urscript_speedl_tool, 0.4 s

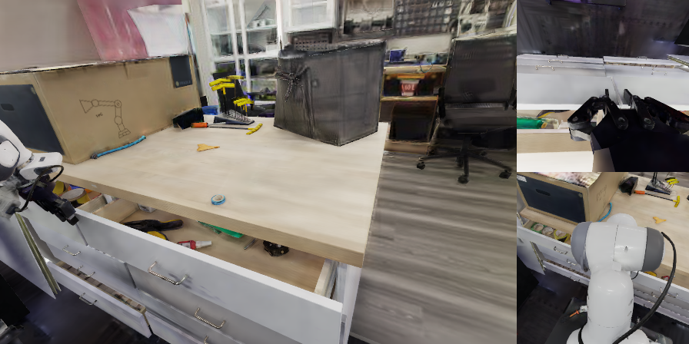R -594 401 591, 6 97 24, -92 -4 40, 40. Camera 333, -4 45 89, 100 9 0

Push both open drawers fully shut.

speedl(in_tool([-0.092, -0.007, 0.033, -0.03, -0.26, -0.04]), a=5)
rq_move(141)
